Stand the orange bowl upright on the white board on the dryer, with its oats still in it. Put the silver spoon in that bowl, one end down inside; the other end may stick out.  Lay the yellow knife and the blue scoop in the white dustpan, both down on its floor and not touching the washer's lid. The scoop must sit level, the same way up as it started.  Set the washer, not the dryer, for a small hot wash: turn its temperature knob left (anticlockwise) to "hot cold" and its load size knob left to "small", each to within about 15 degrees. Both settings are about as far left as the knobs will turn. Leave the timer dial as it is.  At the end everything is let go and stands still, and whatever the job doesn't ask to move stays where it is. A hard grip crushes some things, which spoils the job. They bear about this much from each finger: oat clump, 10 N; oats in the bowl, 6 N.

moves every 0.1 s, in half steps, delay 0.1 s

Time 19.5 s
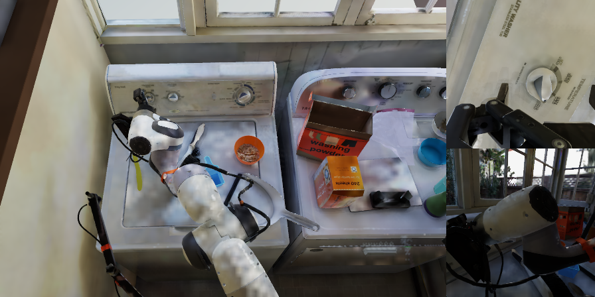C562 R425783454488548587461418541085e499740306

hold
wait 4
R499500498499502498500
R498498497
R498498497498502497460
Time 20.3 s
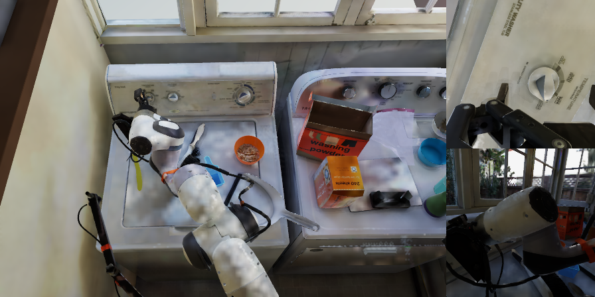C562 R425783454488549587461418541084e499740306

R498498497499502498460
R499498498499502498460
R502498499499502498460
R503498501499502498460
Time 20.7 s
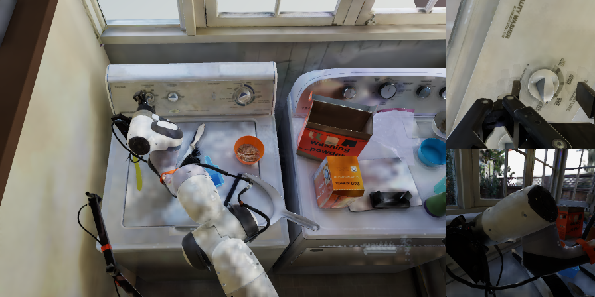C562 R425783454489549586460418542052e498740306

R503498501500502500465
R500498500500500500475
R500500500500500500484
R500500500500500500494
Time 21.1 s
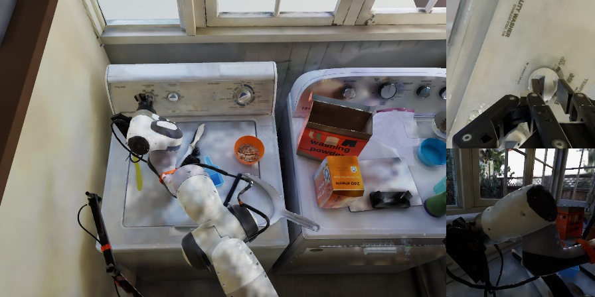C562 R425783454490549586460418542017e498740306

hold
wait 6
R500500500505478462500
R500500500508456422500
R500500500512438394500
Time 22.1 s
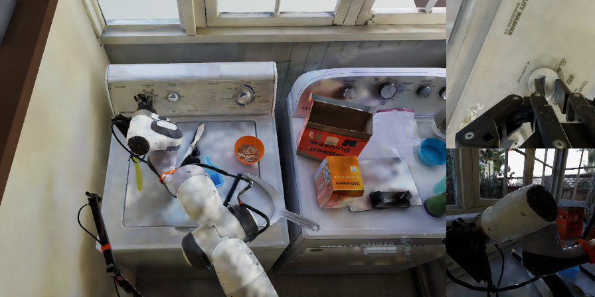C562 R425783454490550586445425537016e498740306

R500498500514430378500
R504498502516426370500
R502496503517422367500
R502494503518422366500
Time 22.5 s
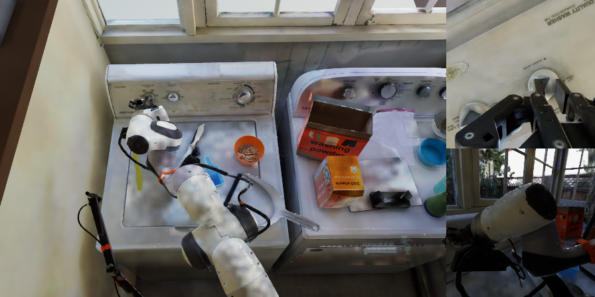C562 R425784453490551586404472506016e498740306

R500494504518422369500
R499494503514440402500
R498494504516440401500
R497494502518434392500
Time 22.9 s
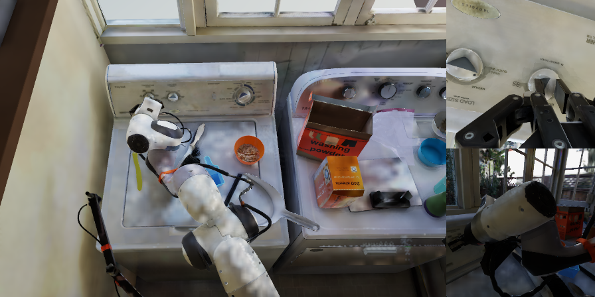C562 R425784453491551585408528473016e499740306

R497494502519426380500
R497494502518424373500
R494494501519422371500
R494496501518420369500
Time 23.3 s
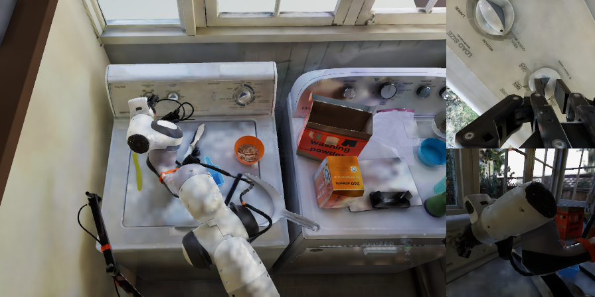C562 R426784453491551586456575451016e499740306

R494496501515442406500
R496498500509464443500
R497500502508482471500
R497500502506490487500
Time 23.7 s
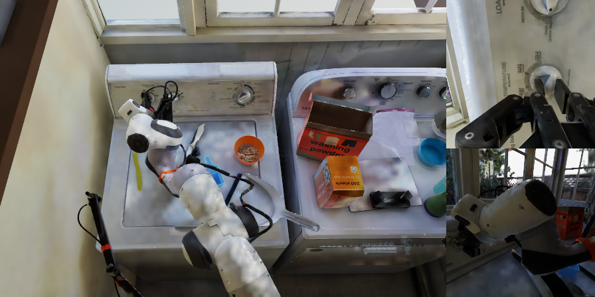C562 R425783453490551585500586449016e499740306

R497500502505494492540
R497500502505496497540
R499500503503498498540
R500502504503498501540
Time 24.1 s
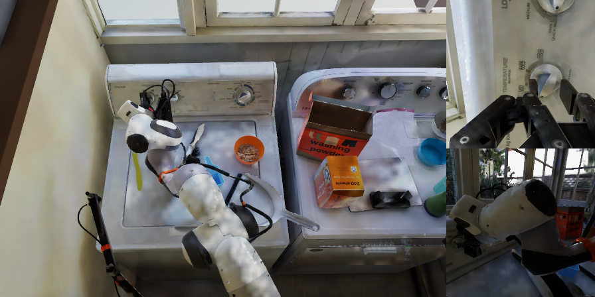C562 R425783453490551586503586450038e499741306

R502502503503500501540
R502502503501500502538
R502502503501500502528
R501500502501500502519
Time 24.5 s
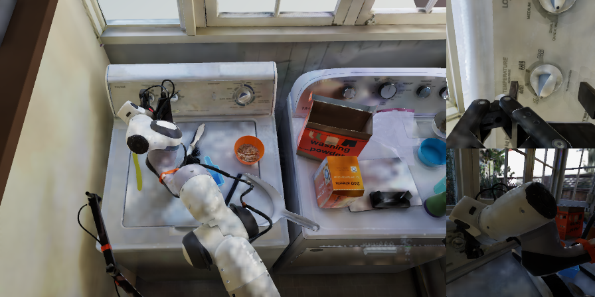C562 R425783454490550586503587450080e499742306

R500498500501500502510
hold
hold
hold
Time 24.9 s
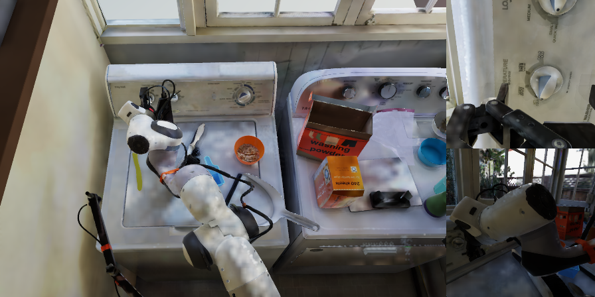C562 R425783454490550586503587451085e499743306

hold
hold
hold
hold
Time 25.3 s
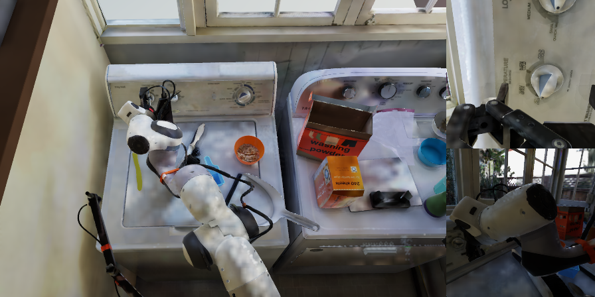C562 R425783454490549586502587451085e499743306

hold
hold
hold
hold
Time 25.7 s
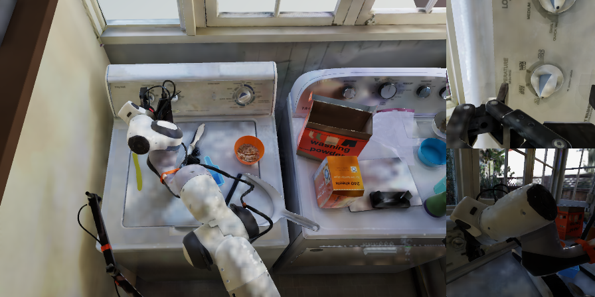C562 R425783454490549586503587451085e499742306

hold
hold
hold
hold
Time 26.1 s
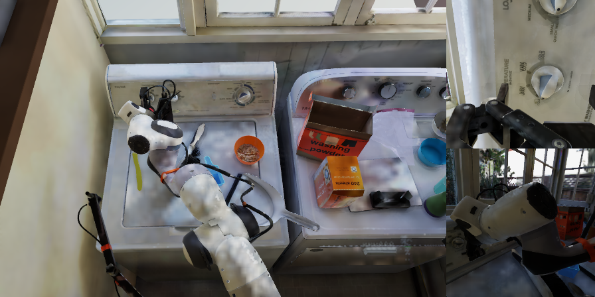C562 R425783454490550586503587451085e499741306

hold
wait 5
R501494483495504503500
R501488464489506509500
R499488442477514516500
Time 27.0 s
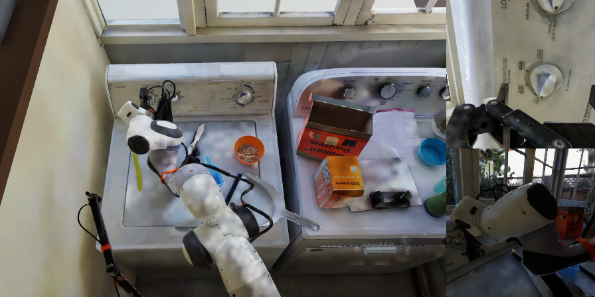C562 R424783453489550586500587450085e499737306

R501490426466520521500
R500498413460524523500
R498510402454528524500
R495518397452530525500
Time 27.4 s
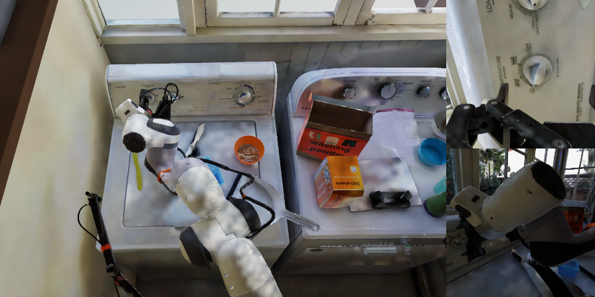C562 R424781445491560580484578440085e499722304

R495522397452532525500
R496522399454532524500
R495522402453534522500
R495520404454534521500
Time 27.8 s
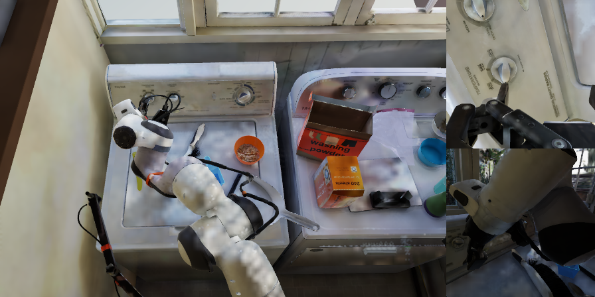C562 R422784432494574567464561430085e499712301

R493518405456536520500
R491518406455536519500
R491516406457538517500
R488516409456538516500
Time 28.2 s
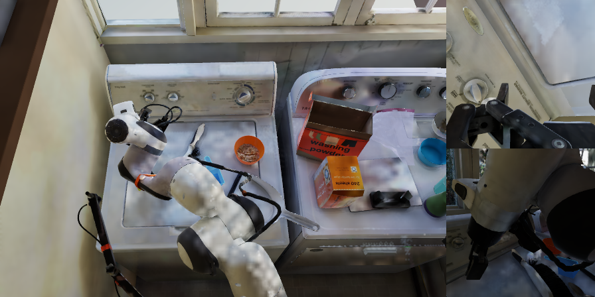C562 R421786420498585552445542428085e500707299

R488514409457540515500
R486514410459540514500
R483514412458540512500
R481514413460540511500
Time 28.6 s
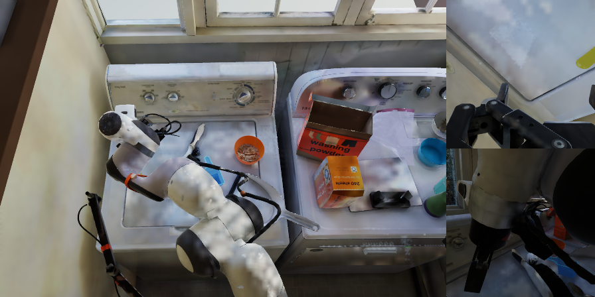C562 R421789408501593535428525436085e499705298

R478512415459542509500
R478506438471528506500
R475504445473526505500
R476506449473526505500
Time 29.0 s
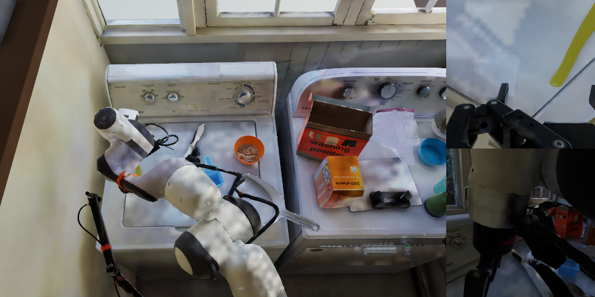C562 R421790397505598520415515449085e498704297

R474508450473526505500
R473508465478518506500
R471510469481514507500
R473512472483512506500
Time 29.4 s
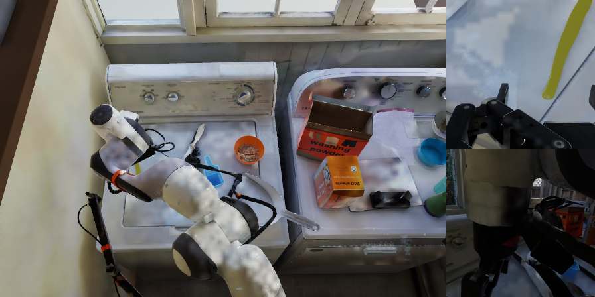C562 R420791393506599513410511457085e496705297

R475512471482512504500
R473510472482512504500
R471508473483510506500
R471508473483510506500
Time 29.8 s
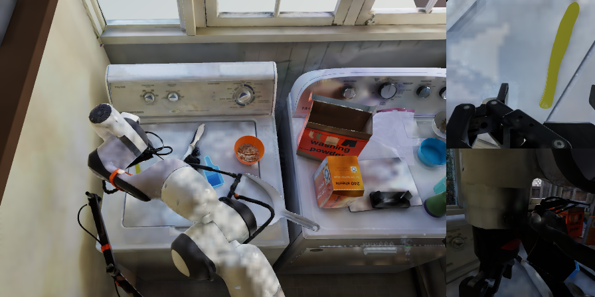C562 R420792390507599507408509463085e496707297

R474508474484510505500
R476506480487506506500
R476506484490502506500
R477504489490500506500
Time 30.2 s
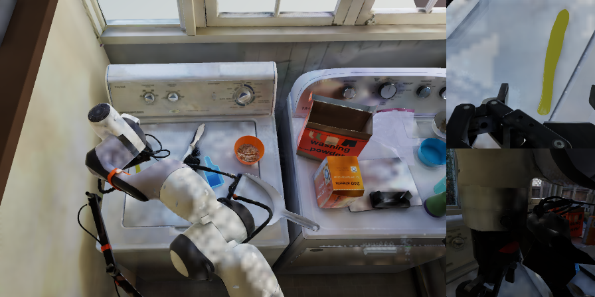C562 R419792388508600504406509467085e495708297

R479504489490500506500
R479504489490500506500
R479504489490498506500
R481502495494498506500
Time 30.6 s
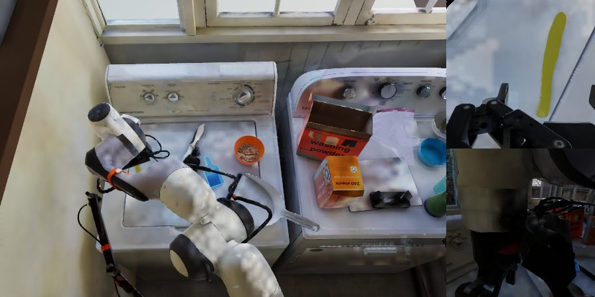C562 R418794385507600501406507467085e494710298

R483496503496498505500
R491488508
R495486510
R498488508
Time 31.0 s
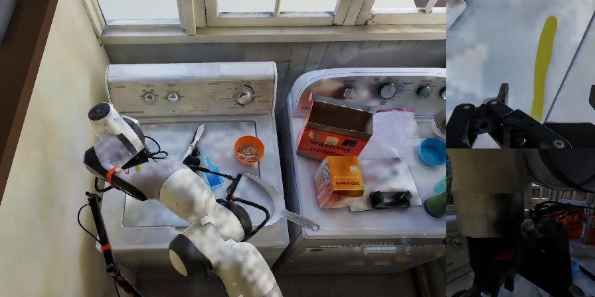C562 R416793386505600499406505467085e493712298

R499494503
hold
hold
hold
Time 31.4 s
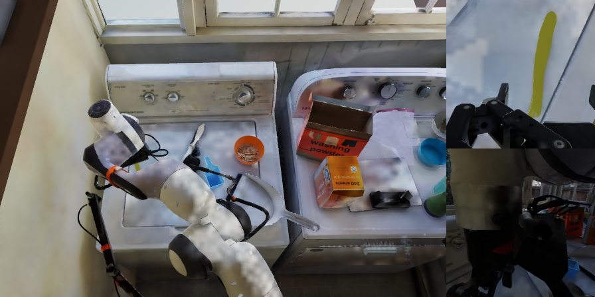C562 R416792386505600499406504466085e493713298

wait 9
R503498501
R504498502
R504496502
R500510514503500501460
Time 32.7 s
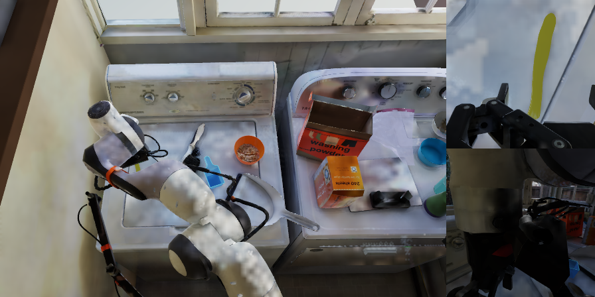C562 R416793386505600499406504466084e493713298

R495524526503500501460
R492548529503500501460
R487568532503500501462
R487580525503498501472
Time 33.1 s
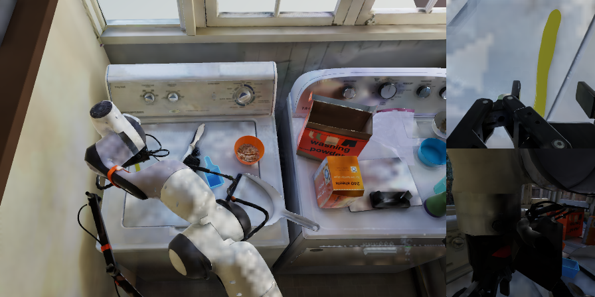C562 R417797388505600499406505467052e493716299

R487580520503498501482
R486562518504498502492e482566502
R486544518
R486528518504498502500
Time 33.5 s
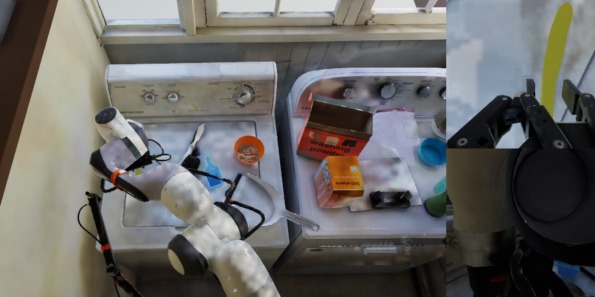C562 R418807389506600498406505468034e491723300

R484518517504498502500
R485516514504498502500e490532499
R487516510e492528498
R489514509
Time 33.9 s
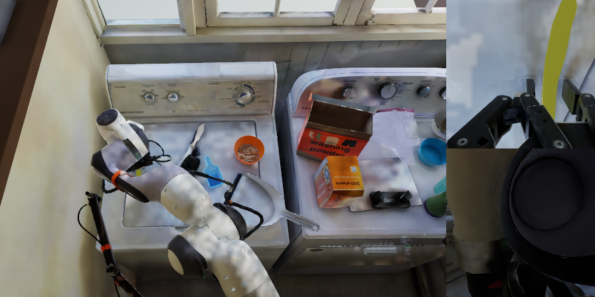C562 R417809389506600498405505468034e491725300

R489512509
R490508511
R489508512
R487508510
R489508509e494518499
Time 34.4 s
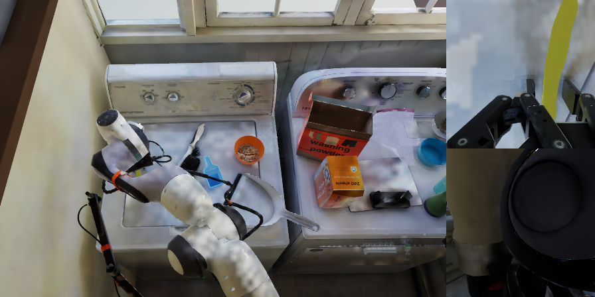C562 R417810390506600498406505468034e491726300

R491506508504498502467e494514499
R492502510504498502466
R495502508503498501469
R497504507503500501480
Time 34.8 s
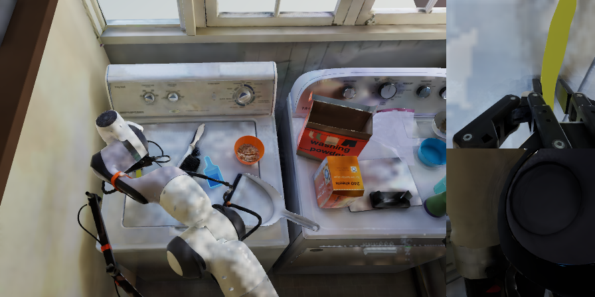C562 R416810390505600499406505467018e490727300

R497504507503500501482
R500502504501500502482
R500502504501500502482
R500502504
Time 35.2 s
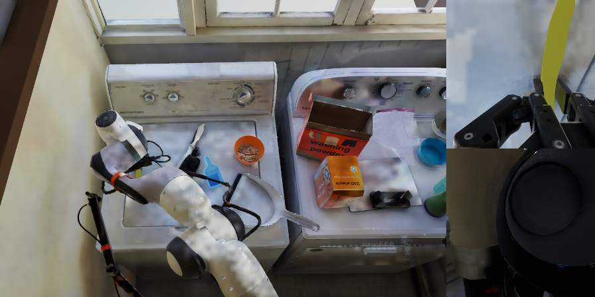C562 R416810390505600500406505466018e490728300

R501502502
hold
hold
R504488495
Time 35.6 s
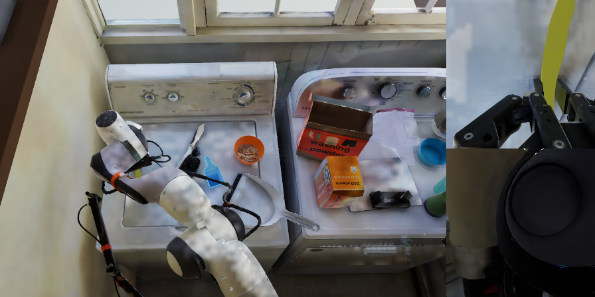C562 R415810391505600500406504466018e490728300

R506472491
R510446482
R514420473
R516400464
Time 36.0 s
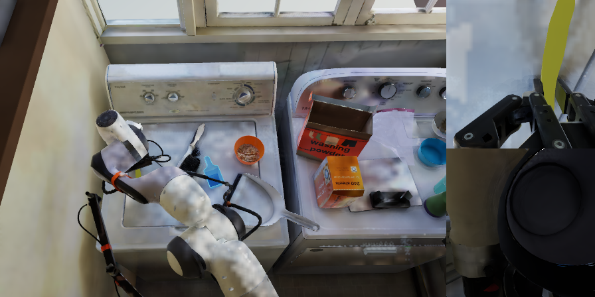C562 R415808391504600502406504466018e491724300

R518390456
R516414457
R515442460495502496490
R514468465493504497490
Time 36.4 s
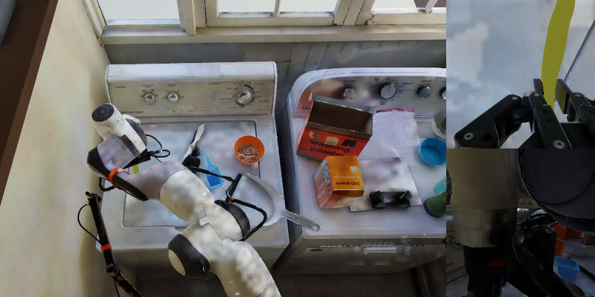C562 R416796390504600503407505465018e493716299

R512482469493504497490
R509484473494504499490
R508482474494504499490
R505480478494504499490
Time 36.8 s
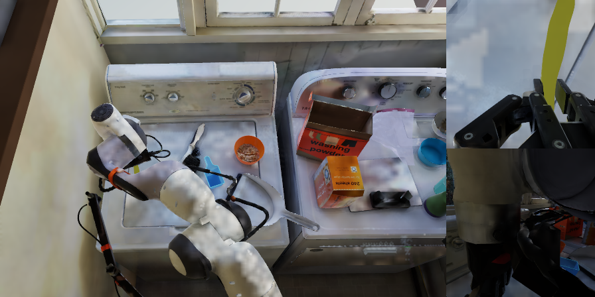C562 R417796388504600502406505465018e494713298

R505482481
R505490485
R504498491
R502504496
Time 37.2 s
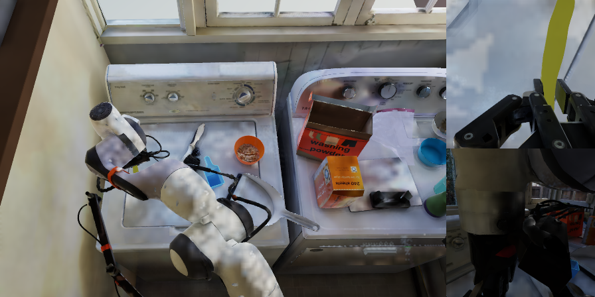C562 R417793386505600500406505466018e494710298

R500506500
R499506503
R498504504
R498502504
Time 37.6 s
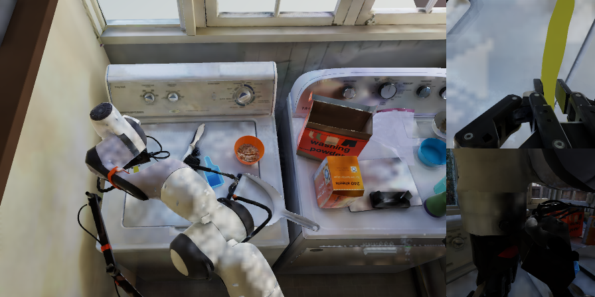C562 R418794386505600499406505467018e495710298

R496502505
R496502505
R496502505
R496502505
R496502505
R496502505
R497502502
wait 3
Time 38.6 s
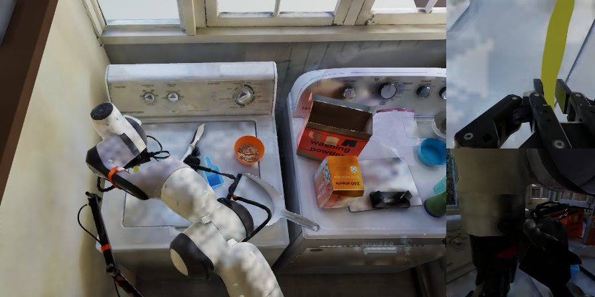C562 R418794386505600499406505467018e494711298

hold
hold
hold
hold
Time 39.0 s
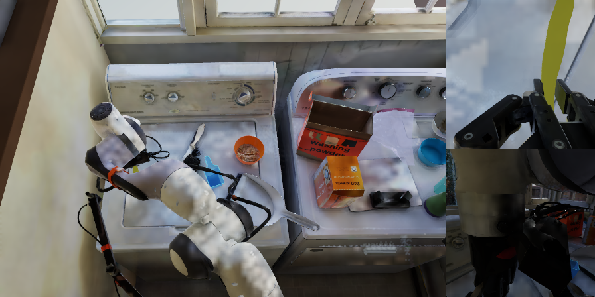C562 R418794386505600499406505467018e496709298

hold
R523498495500504500490
R546496490503508501490
R574494482501514502490
R596488473503518501490
R609482463503520501490
R615480454503522501490
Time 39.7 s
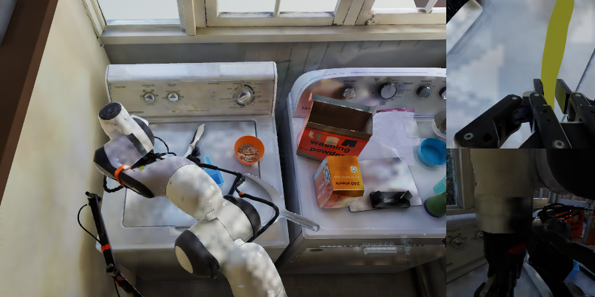C562 R428794386504600499404504474018e502701297

R616482447503522501490
R618484443503522501490
R593488449503518501490
R594488451503518501490
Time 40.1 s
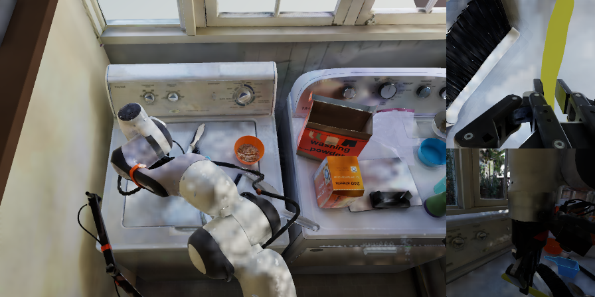C562 R442793383504600498402504482018e510690294

R595488453504520502490
R604488452506522501490
R588490460506518501490
R591488457506518501490
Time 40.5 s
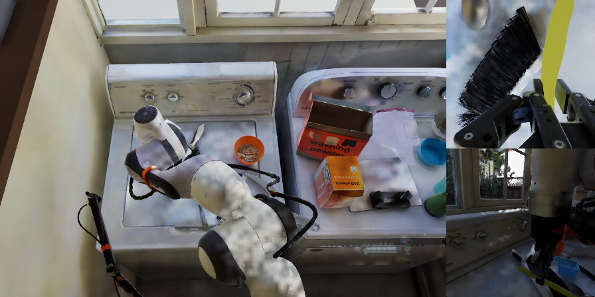C562 R452792379503600498401503490018e515683290

R596488457506518501490
R604488455506520501490
R589490461506518501490
R591488460506518501490
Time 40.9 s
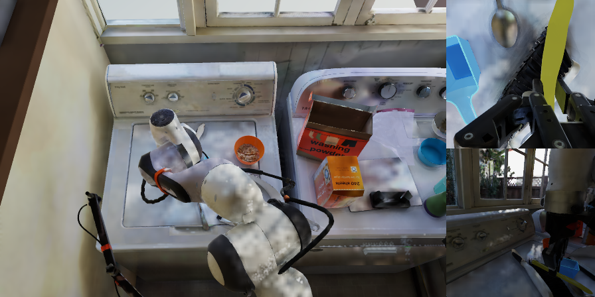C562 R465791376503600497400503498018e521676285

R592488459506520501490
R602488456506522501490
R585490462507518500490
R589490461507518500490
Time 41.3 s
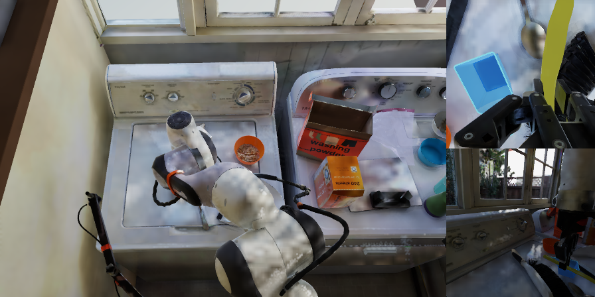C562 R475790373502600497400502505018e524672280

R590492459507520500490
R600492457506522501490
R585494462506518501490
R586494461507518503490
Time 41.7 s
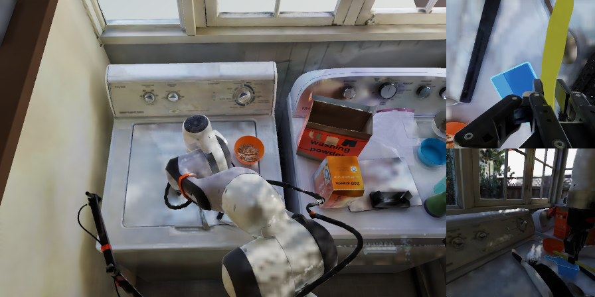C562 R487789370502600497401502513018e528668275

R590496459507518503490
R599498455507518503490
R582498461506514501490
R585502462506514501490
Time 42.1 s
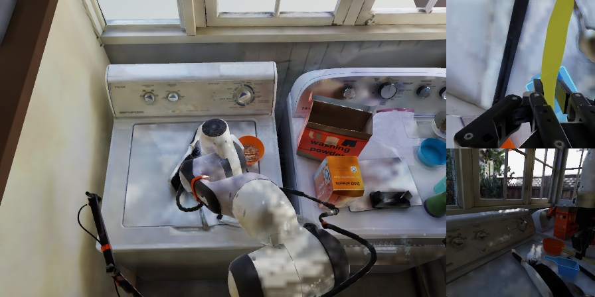C562 R499790367501600497403502523018e531665270

R586508461506516501490
R596512457506518501490
R580510462506514501490
R573522462507512500490
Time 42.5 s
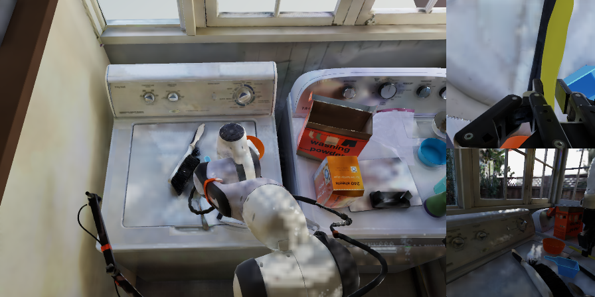C562 R510792364501600497405502530018e533663268

R562532464508512502490
R558538464506512501490
R545530470506508501490
R530530477506506501490
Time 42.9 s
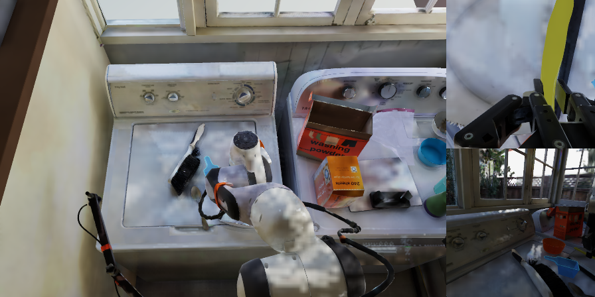C562 R518797361500600498407501536018e534663267

R517532482506502501490
R511534484
R510536486
R510534489
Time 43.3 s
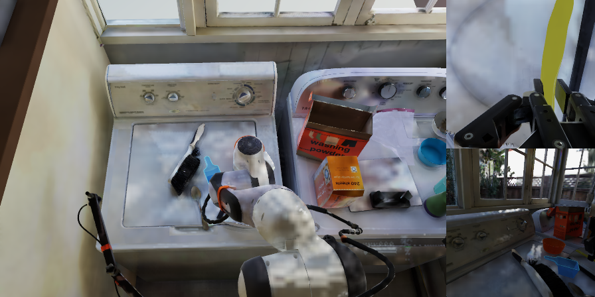C562 R518800360500600498407501536018e535663268

R511526491
R511524491
R511524491
R511524491
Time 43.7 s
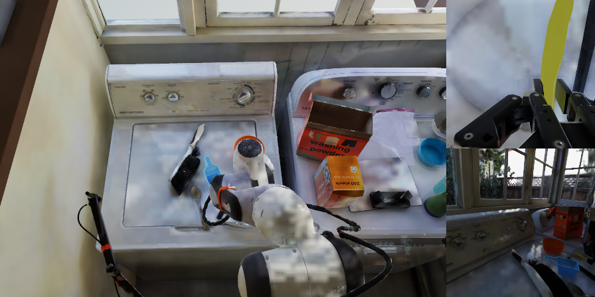C562 R518803360500600498407500536018e535664270

R513522490
R513516490
R514510492
R514506492
